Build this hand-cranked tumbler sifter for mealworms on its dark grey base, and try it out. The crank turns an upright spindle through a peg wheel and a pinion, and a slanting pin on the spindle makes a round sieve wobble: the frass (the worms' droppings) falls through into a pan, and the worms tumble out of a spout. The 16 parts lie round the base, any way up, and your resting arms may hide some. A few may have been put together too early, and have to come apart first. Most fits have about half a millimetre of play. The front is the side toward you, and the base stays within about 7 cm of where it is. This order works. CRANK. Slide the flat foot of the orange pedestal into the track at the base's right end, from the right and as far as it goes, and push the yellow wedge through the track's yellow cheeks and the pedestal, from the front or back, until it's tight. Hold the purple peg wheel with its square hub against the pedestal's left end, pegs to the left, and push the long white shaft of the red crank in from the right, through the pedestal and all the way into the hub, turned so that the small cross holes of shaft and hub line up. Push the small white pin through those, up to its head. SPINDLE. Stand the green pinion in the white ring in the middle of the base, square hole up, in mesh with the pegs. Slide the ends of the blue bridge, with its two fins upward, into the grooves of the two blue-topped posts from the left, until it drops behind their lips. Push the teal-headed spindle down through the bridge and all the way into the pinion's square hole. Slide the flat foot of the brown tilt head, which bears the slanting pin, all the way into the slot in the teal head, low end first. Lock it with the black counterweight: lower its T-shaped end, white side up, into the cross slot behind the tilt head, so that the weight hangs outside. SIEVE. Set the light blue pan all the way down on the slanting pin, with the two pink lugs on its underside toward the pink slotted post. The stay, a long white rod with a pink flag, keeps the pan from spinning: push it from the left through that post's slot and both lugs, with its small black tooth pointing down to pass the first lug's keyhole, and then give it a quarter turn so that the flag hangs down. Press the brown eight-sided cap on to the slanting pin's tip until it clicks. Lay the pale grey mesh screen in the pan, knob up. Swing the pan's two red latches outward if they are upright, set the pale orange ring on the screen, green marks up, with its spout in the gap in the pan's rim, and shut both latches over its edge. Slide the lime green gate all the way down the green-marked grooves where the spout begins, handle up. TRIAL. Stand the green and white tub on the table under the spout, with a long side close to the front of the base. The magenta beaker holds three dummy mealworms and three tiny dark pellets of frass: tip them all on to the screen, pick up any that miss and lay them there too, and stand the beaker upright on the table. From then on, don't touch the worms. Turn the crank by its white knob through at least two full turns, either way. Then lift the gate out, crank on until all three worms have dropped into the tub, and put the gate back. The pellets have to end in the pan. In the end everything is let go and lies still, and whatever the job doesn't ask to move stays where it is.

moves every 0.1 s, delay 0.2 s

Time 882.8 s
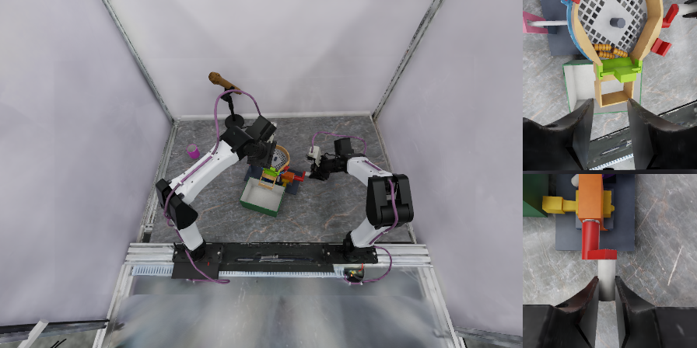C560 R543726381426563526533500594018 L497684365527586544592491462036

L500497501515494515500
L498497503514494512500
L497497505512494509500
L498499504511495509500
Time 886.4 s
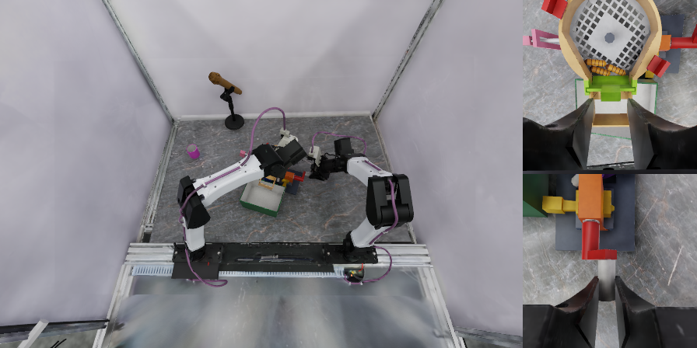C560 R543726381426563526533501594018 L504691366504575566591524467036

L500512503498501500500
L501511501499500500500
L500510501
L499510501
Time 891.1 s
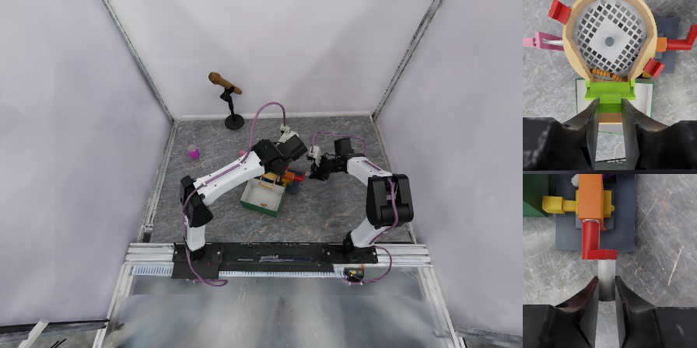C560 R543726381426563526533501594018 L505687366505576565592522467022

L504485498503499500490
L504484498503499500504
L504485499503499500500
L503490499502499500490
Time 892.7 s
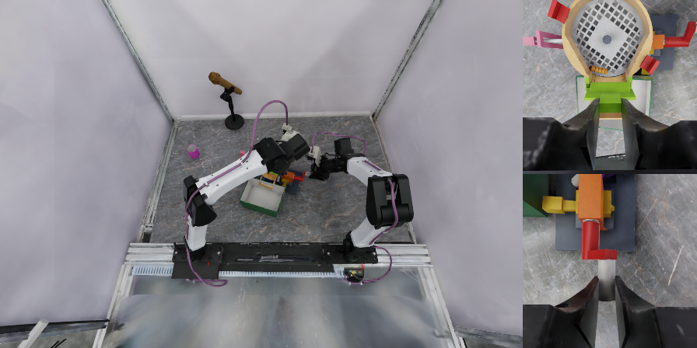C560 R543726381426563526533501594018 L506686365504577564591523466022

L500495501
L499496502501500500504
L499497502
L499498501501500500490
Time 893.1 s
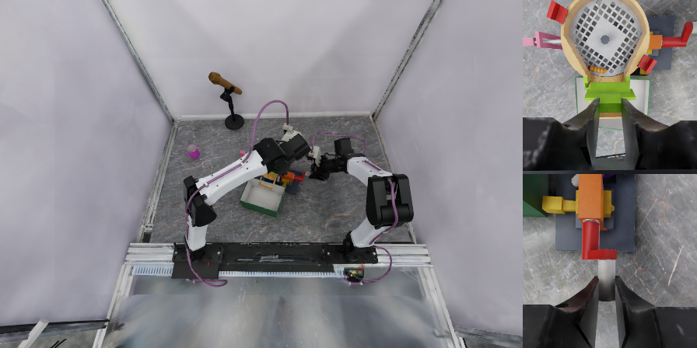C560 R543726381426563526533501594018 L506685365505577564591523466022

hold
hold
L499501500500500500504
hold
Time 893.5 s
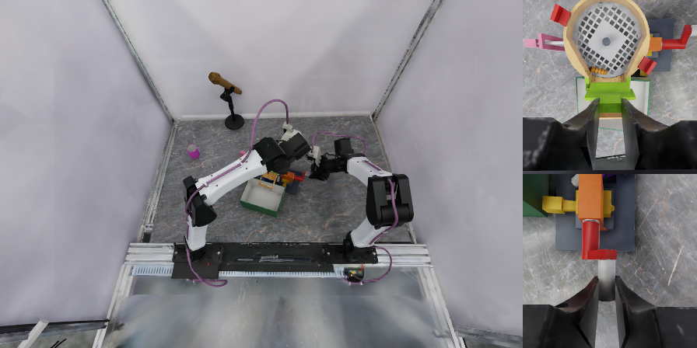C560 R543726381426563526533501594018 L506684365505576565591523467022

L499501500500500500490
hold
hold
hold
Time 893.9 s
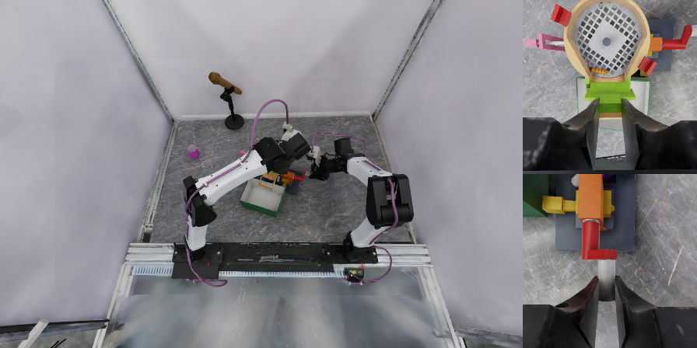C560 R543726381426563526533501594018 L506684365505576565591523467022

L499501500500500500504
L500500500500500500490
L500498500500500499493
L500498500500500499493
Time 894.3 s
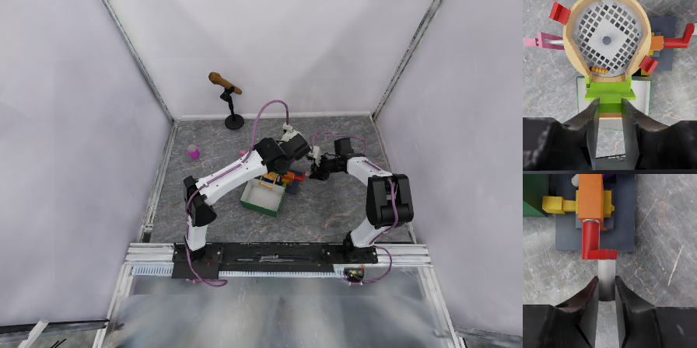C560 R543726381426563526533501594018 L506685365504576565591524467022

L500498500500500499493
L499494497
L498490494
L496483490
L494476485
L495474485
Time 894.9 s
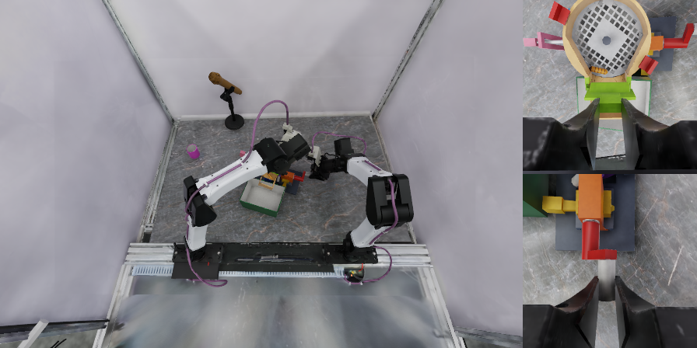C560 R543726381426563526533501594018 L506685365504576565591524466022

L494477485
L493485490
L493489493
L495489495
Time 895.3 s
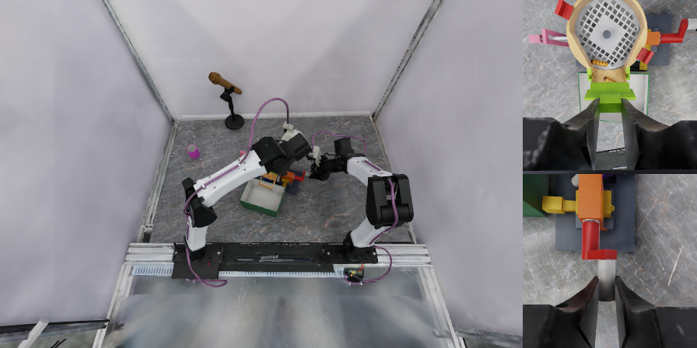C560 R543726381426563526533501594018 L506680362505576564591524465022

L497488496
L497488497
L498489497
L498491497
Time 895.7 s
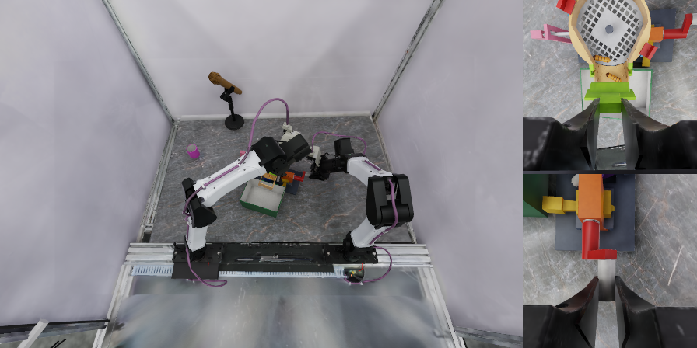C560 R543726381426563526533501594018 L505680361504577564591524465022

L498494497
L499496498
L499498500
hold
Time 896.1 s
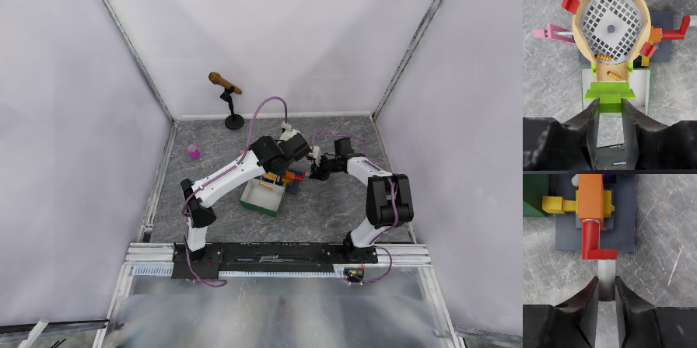C560 R543726381426563526533501594018 L504678361504576565591523466022

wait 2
R499500498
R498498495499500500490
R498497493
R497496490
R496495488498499500490
R495494486
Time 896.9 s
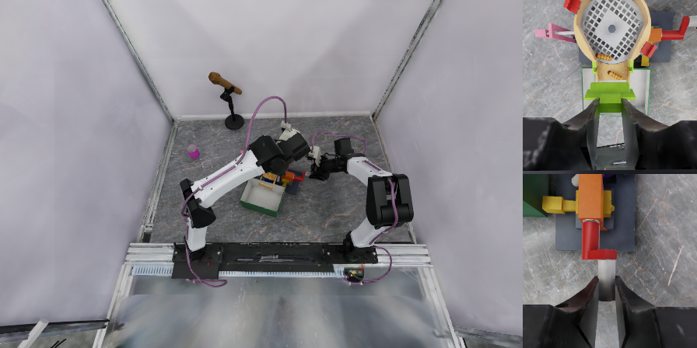C560 R543726381426563526533501594018 L504677360505576565591523467022

R494494484
R494494484
R494496484
R495498484
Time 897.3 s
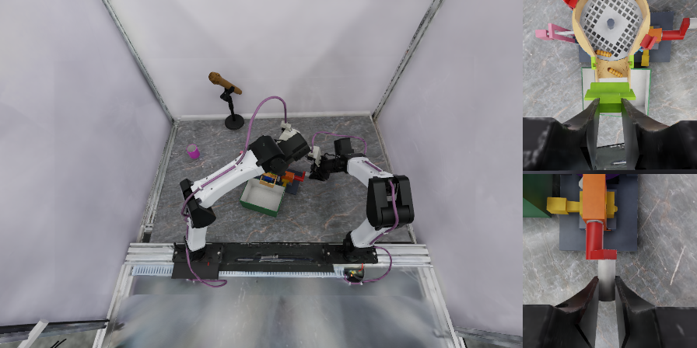C560 R543725380426563525533502594018 L504677360505576565591523467022

R495499486
R498499490
R500499494504502498490
R501497498507502497490
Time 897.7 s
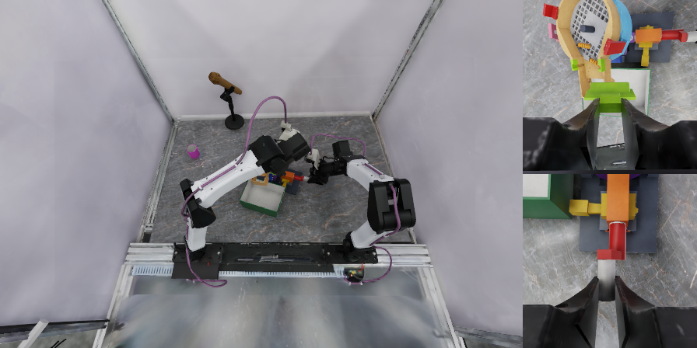C560 R540725374425563519531509595018 L504677360505576565591523467022

R502496499508502497490
R501497498508502497490
R501497498506501497490
R501499496505501497490
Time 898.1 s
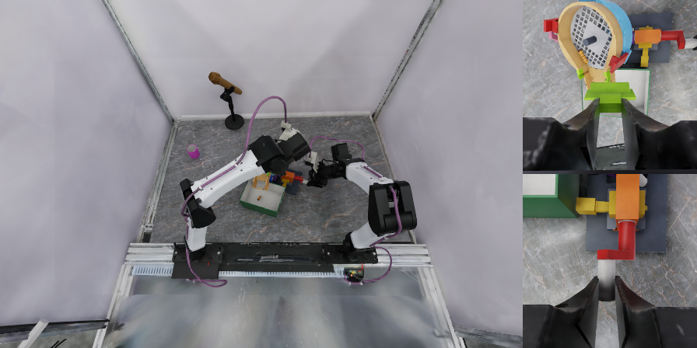C560 R540726372425563520532508594018 L505677361505576565591523467022

R501501494504501497490
R500503492504501497490
R500504491504501497490
R501503491503501498490
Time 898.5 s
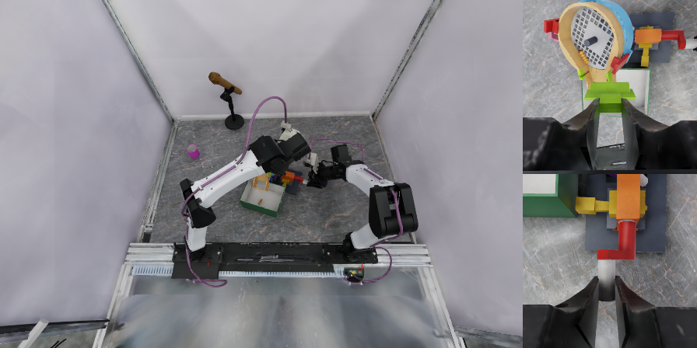C560 R539726371426563521532506594018 L504677361505576565591523467022

R501505491502501498490
R501506490502501497490
R501508489501501497490
R501510489501501497490
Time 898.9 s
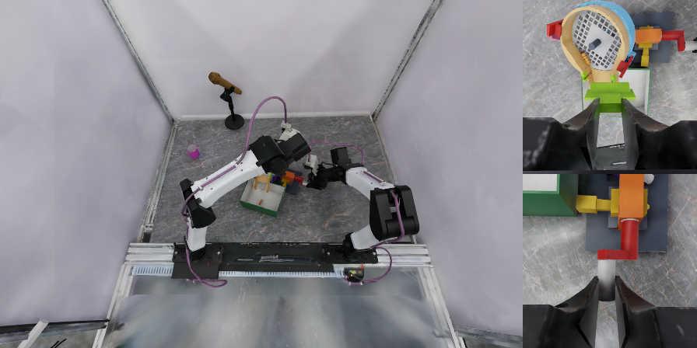C560 R539727370426563523533504594018 L504677361505576565591523467022

R501509490501501497490
R501511490500501497490
R502512490500502497490
R502514491499502496490
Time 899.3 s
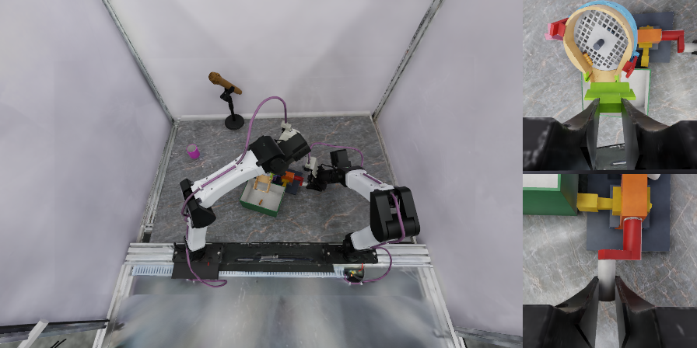C560 R539728370426563524533502594018 L504677361505576565591523467022

R502515491499502496490
R502516491499502496490
R503516492499502496490
R504517493499502496490
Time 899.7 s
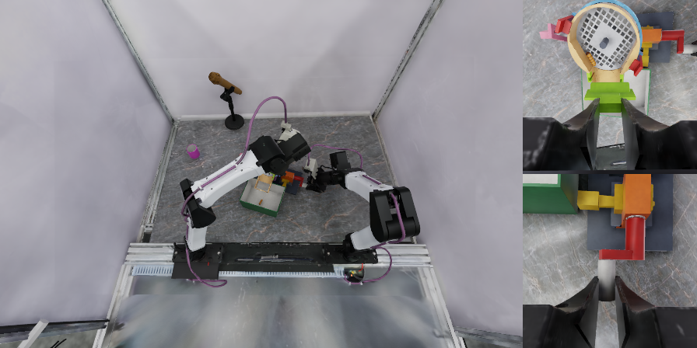C560 R539730369426563525533501594018 L504677361505576565591523467022

R505517495499502496490
R506519496499502496490
R507520498500502495490
R507520499500502495490
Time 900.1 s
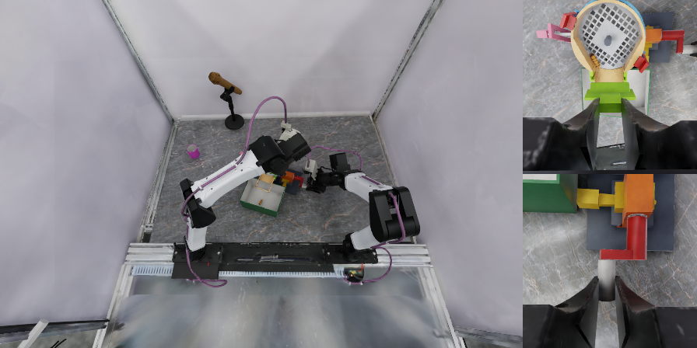C560 R539731369426563525533501594018 L504677361505576565591523467022

R508519501501502495490
R509518502502502495490
R509518504503503495490
R510518506503503495490
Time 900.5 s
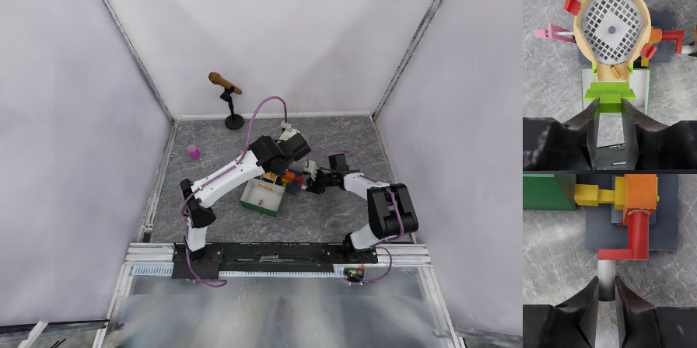C560 R539734369426563525533502594018 L504677361505576565591523467022

R510517506503503495490
R510514508504502496490
R510511510504502496490
R509509512505502496490
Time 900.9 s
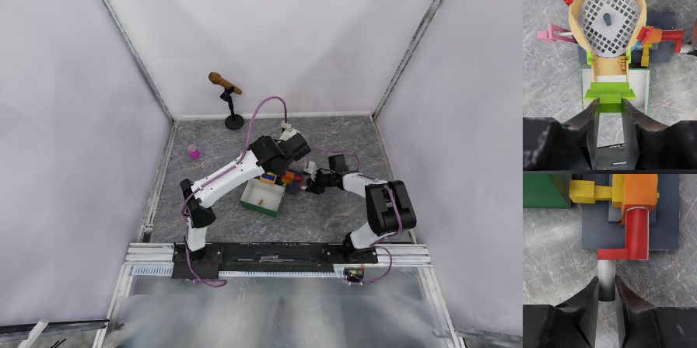C560 R539736370426563525533501594018 L504677361505576565591523466022

R509507514506502496490
R508505516506502496490
R508503518507502497490
R507501520507502497490
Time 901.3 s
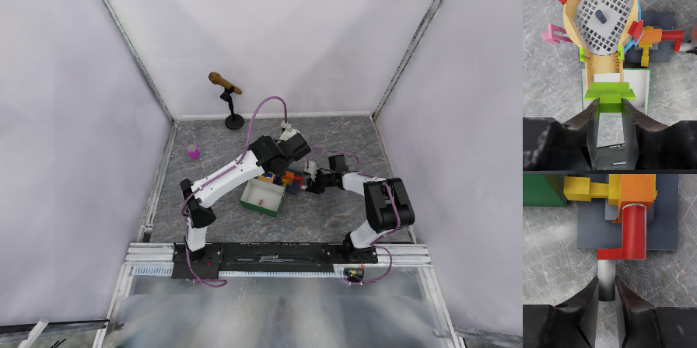C560 R539737371426562525533501594018 L504677361505576565591523466022

R507500518507502497490
R508500519508502496490
R508500521508502496490
R509500524509502496490
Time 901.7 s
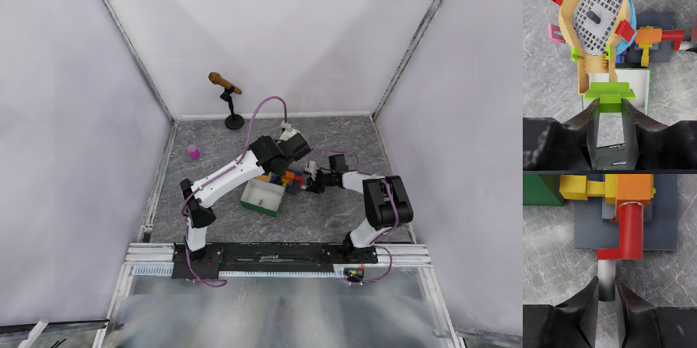C560 R539738372425562524533502594018 L504677361505576565591523466022

R510500526509502496490
R510499527510502496490
R510498528510502496490
R511497529510502496490
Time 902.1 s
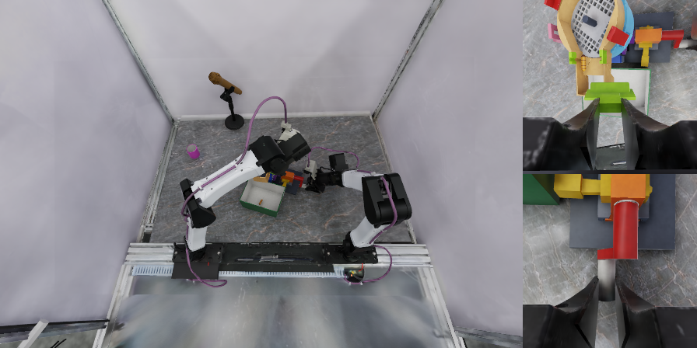C560 R540739373425562524533503594018 L504677361505576565591523466022

R511496530510502496490
R512496531511502496490
R512494533512502496490
R512492533513502496490
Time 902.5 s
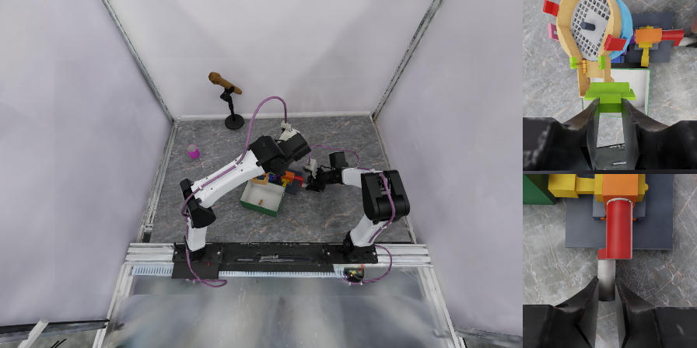C560 R540740374424562522532506594018 L504677361505576565591523466022

R511490535514502495490
R511489536515502495490
R511488537515502495490
R512486538516502496490
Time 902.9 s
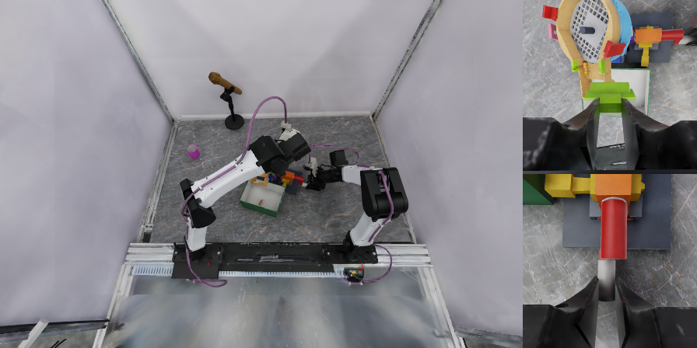C560 R541740375424562520532509594018 L504677361505576565591523466022

R511484540517502496490
R511482541517502497490
R512480542518502497490
R511480542519502497490
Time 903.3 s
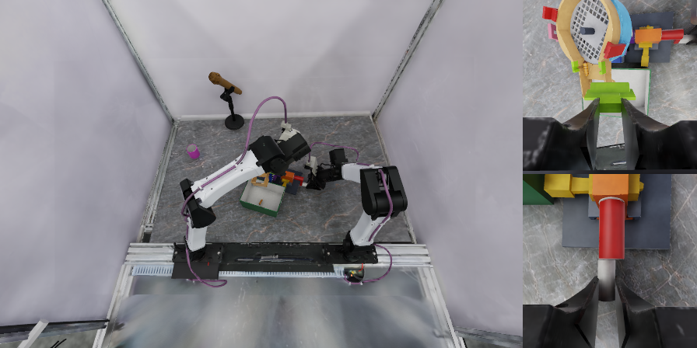C560 R541740375424563518531511594018 L504677361505576565591523466022

R511477543520502497490
R511475543521502497490
R511472544521502498490
R500500500500500500490
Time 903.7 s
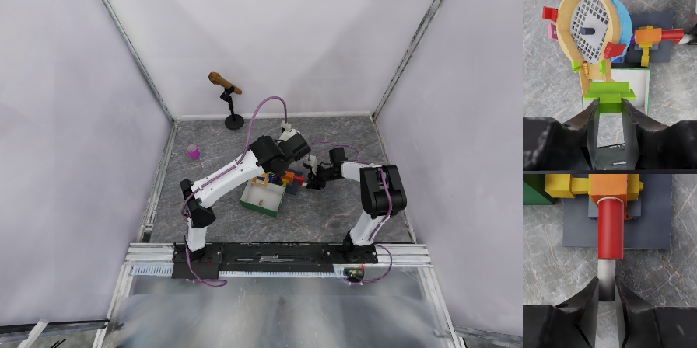C560 R541740375424563516531513594018 L504677361505576565591523466022

R500500500
R501500503
R504500508504501498490
R504500509505501498490
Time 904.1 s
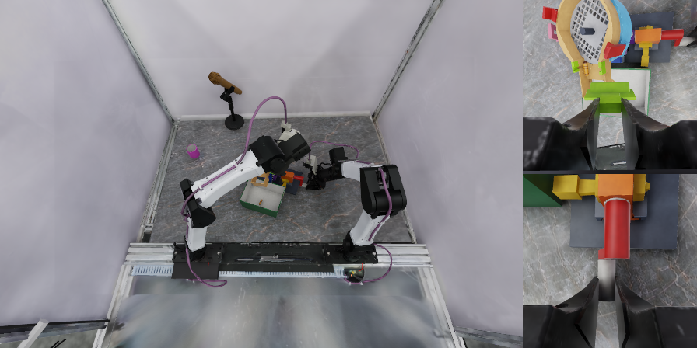C560 R540740374423562514531517594018 L504677361505576565591523466022

R504500510505501498490
R504500510505501498490
R505501513508502497490
R507502514510502496490
R508503516512503495490
R509503519515504493490
R510503521516504492490
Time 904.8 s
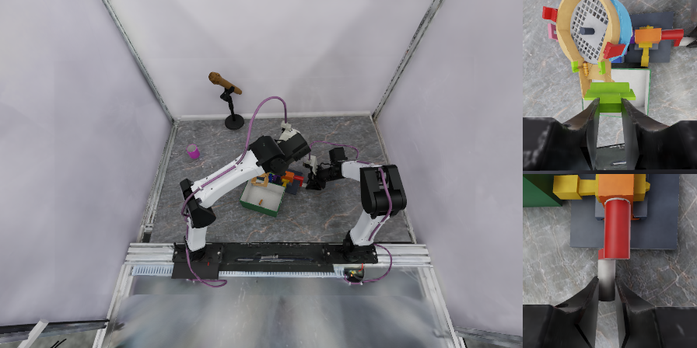C560 R540740374423562514531517594018 L504677361505576565591523466022

R510502521516505492490
R510500521515505492490
R511498523515504492490
R511496524514504492490
